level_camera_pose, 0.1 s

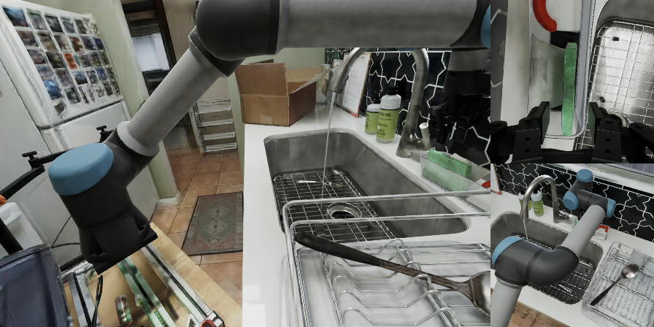R 477 242 522, 2 100 1, -99 3 -14, 36. Camera 378, -5 43 90, 99 12 0
R619561380502600501401503486036

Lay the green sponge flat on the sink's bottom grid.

R620562379500600500401500488036
